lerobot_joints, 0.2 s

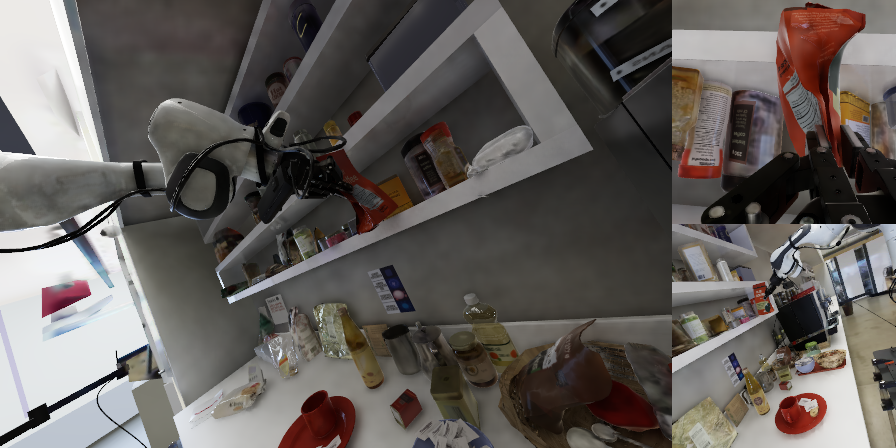R joints -15 3 -4 -104 38 159 -48, 719 -230 590, 84 -5 -54, 2 100 -6, 14. Camera 356 -545 483, 67 73 10, 69 -58 -43
{"j1.pos": -14.8, "j2.pos": 2.9, "j3.pos": -3.5, "j4.pos": -104.2, "j5.pos": 37.9, "j6.pos": 159.5, "j7.pos": -48.1, "grip.pos": 16}

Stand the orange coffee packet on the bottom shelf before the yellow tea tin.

{"j1.pos": -14.7, "j2.pos": 7.0, "j3.pos": -4.6, "j4.pos": -97.0, "j5.pos": 31.3, "j6.pos": 152.9, "j7.pos": -41.2, "grip.pos": 0}
